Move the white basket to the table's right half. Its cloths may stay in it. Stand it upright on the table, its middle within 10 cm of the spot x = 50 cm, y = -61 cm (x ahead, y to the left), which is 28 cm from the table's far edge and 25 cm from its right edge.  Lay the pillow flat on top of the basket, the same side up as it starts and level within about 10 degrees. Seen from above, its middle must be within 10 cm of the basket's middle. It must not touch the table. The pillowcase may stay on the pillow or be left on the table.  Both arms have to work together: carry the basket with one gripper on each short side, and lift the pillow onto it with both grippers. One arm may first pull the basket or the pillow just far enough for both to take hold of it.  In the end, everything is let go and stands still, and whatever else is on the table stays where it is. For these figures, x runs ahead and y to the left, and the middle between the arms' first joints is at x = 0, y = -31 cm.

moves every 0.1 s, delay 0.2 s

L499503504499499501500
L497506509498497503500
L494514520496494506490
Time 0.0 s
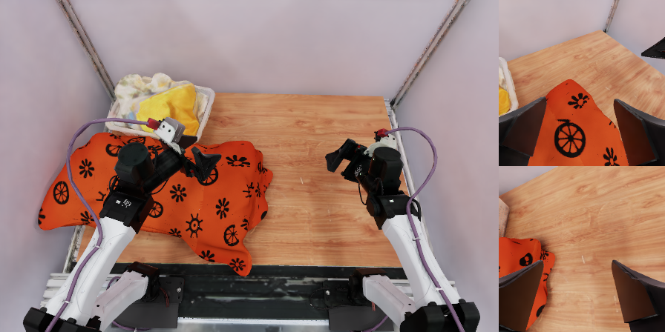C561 R571693364487544589591540493088 L477665356567509573574482435087

L490518528495491509490
L485523541494487514486
L481523550494484517492
L477526558494481519487
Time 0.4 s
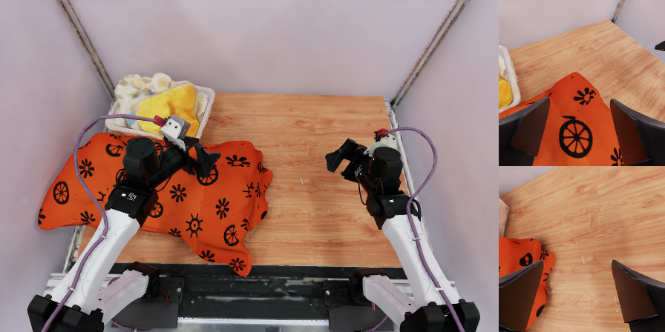C561 R571693364487544589591540493088 L476674362562521576578483440076

L473531562492480521492
L472535561493480521493
L471534560493480520500
L471534556495482518500
